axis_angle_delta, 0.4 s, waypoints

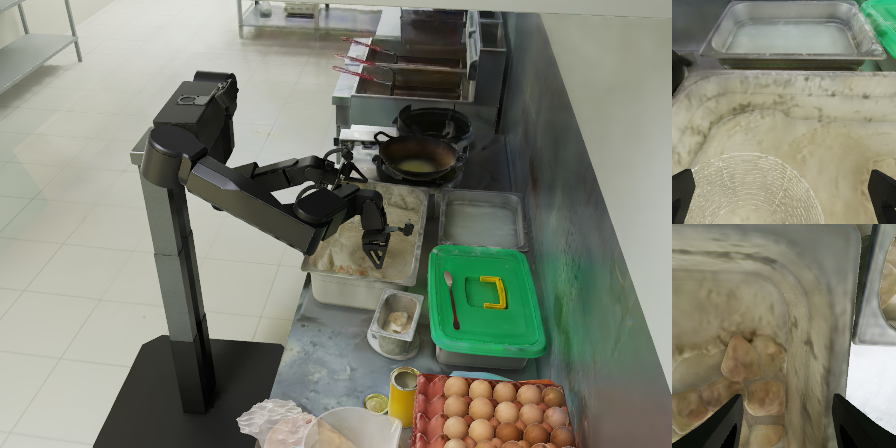R 512 -97 169, 18 -24 -95, -7 -97 23, 51. L 440 229 202, 93 -2 -37, -3 -100 -2, 99. Camera 549 -1548 1284, -9 82 -56, 99 11 0

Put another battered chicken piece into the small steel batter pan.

right position: -1.0 2.4 -3.2; rotation: -0.35 -0.29 0.89 1.6; gripper: 5.3
